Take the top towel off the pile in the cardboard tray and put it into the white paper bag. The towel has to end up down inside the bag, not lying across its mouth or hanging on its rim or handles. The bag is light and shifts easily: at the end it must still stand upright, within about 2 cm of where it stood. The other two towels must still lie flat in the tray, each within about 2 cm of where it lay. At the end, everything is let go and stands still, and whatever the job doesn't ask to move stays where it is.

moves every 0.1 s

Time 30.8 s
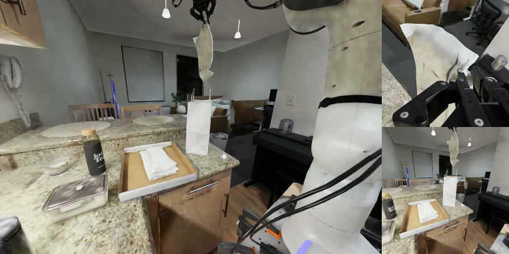C518 R520415460536546581593474474017e567452338

R498500500
hold
hold
hold
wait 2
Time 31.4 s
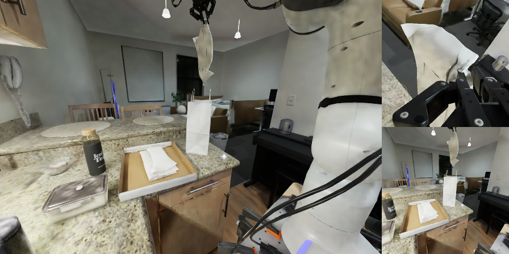C518 R520415460535546581593474474017e566452338

hold
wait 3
R497508502500503500490
R492515504500506500490
R488523506500509500490
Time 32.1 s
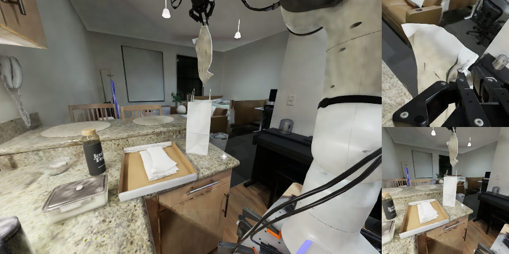C518 R518418461536547580593474474017e565453339

R485528507501512500490
R485532506502512500490
R486534504503511500490
R492536501504510501490
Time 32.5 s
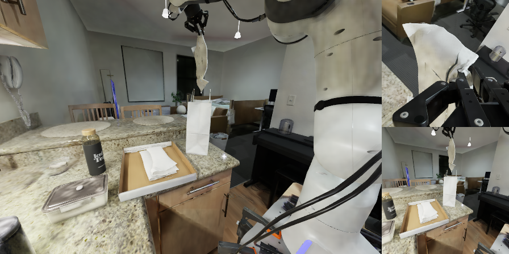C518 R513429464542549577591474467017e561456343

R498537497504509500490
R503539493505508500490
R507540490506507499490
R509540488507505499490
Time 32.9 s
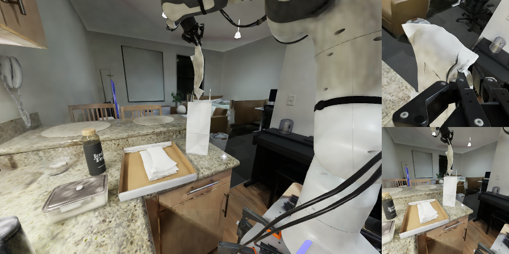C518 R510442465546549574589475461017e561455342

R512537488508503499490
R514527488508502499490
R515523488507502499490
R515519489507502499490
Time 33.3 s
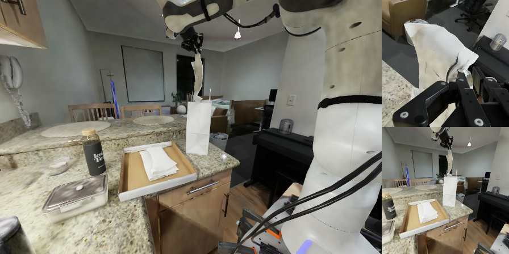C518 R511452463547548574588477459017e565452338

R513517490507501499490
R512515492507501499490
R512511493506501499490
R512508494506501499490
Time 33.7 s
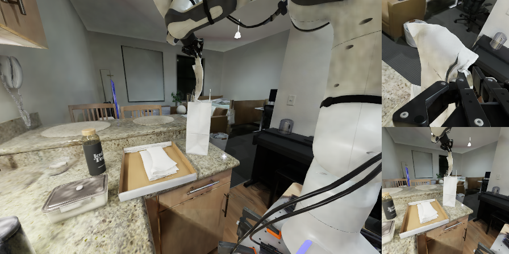C518 R511457462548546575588478458017e567451335

R511506495506500499490
R510505495506500499490
R510506495506500499490
R510505495506500500490
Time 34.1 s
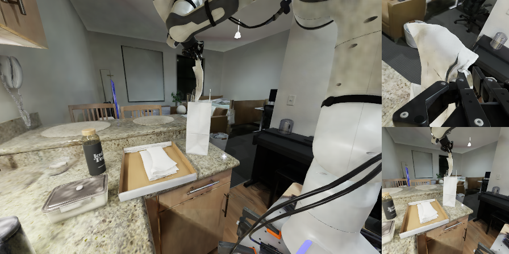C518 R511460461548546575588478458017e568450334

R509502496506500500490
R510499496505500499490
R510497497505500499490
R509496497505501499490
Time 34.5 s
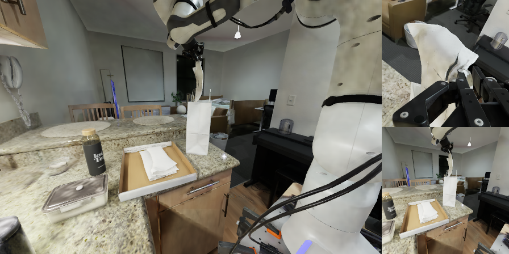C518 R512461461547545576588479458017e569450333

R509496497505501499490
R507498497504500499490
R504501497
R502502497
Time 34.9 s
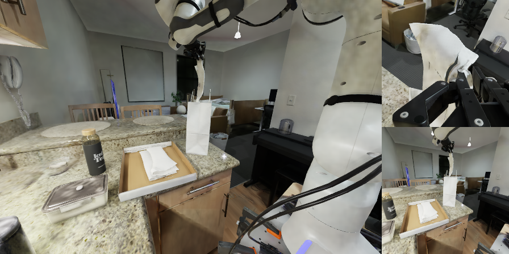C518 R514460461548542577588480457017e571449331

R500502498
R499501499
R498500501
R498500501
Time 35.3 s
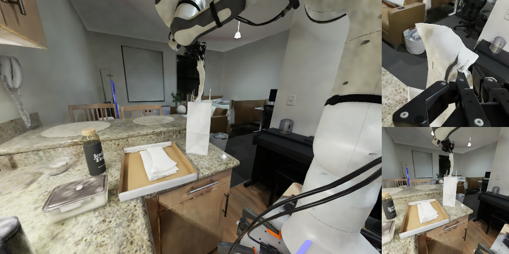C518 R514460460548541578588480457017e571449330

R499499502
R499499502
R499499502
R498499502
R498499501
R498499501
R498499501
R499500501
R499500502
R499500502
R499501501
hold
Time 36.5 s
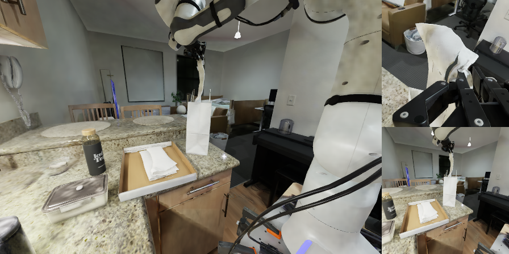C518 R514460460548541578588480457017e571449330

hold
hold
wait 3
R499507496501499500490
R498515493502497500490
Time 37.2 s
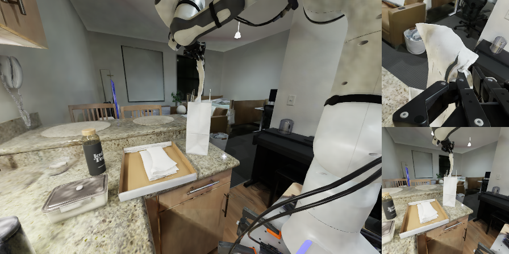C518 R513460461547541578588480457017e571449330

R497527488504494499490
R499536483506492499490
R505542478507492499490
R510544474507492499490
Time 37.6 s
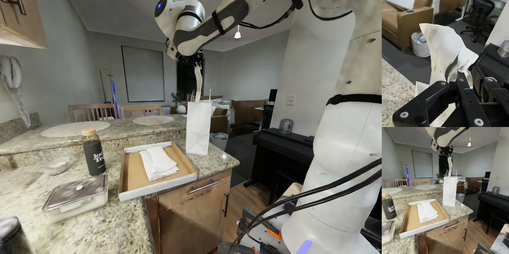C518 R510470459543537582590480462017e573448328

R516546473507492500490
R519547474507492500490
R522549476506495500490
R524550477505497500490
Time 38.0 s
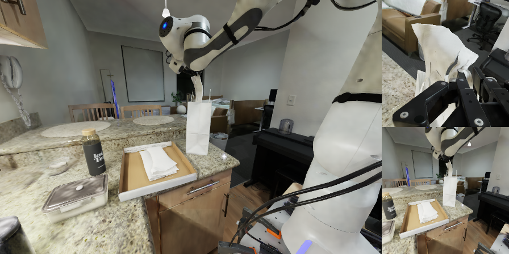C518 R512483455538532587592481467017e578446322

R520537482503498501490
R518537484503499501490
R517537486503500502490
R516531488503500502490
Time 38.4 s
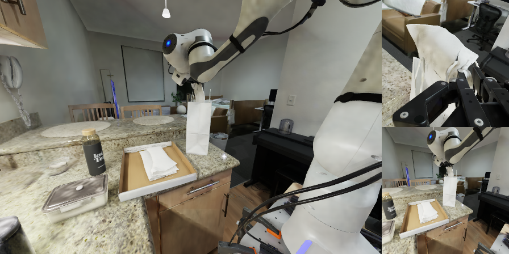C518 R515495452538530587592481466017e579446320

R514536488502501502490
R512536489
R510533490
R507531492
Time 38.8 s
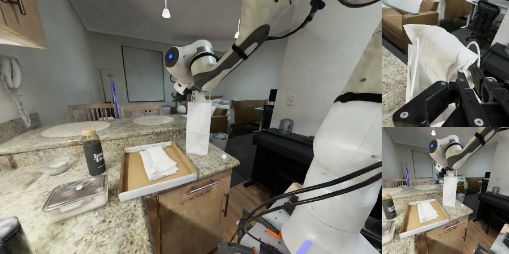C518 R518505450539530587592482465017e579446320

R505528494502500501490
R504524495
R504521496
R504517496
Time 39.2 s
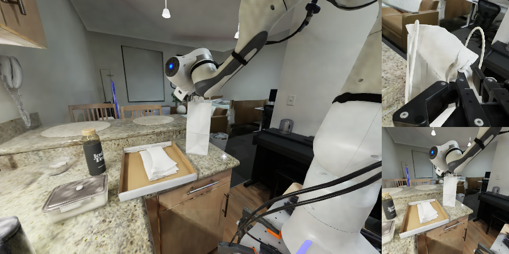C518 R518512450539530587592482465017e578446322

R504514496
R504512496
R504511496501501501490
R505511496
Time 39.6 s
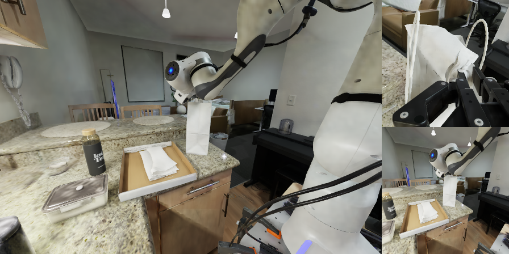C518 R518515450539530587592482465017e577447323

R505510496
R505508496
R505505496
R505503495
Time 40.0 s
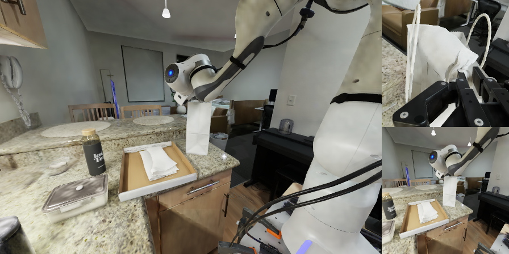C518 R517517450539530587592482465017e576447324

R506501495
R506501495
R506500496
R506499496
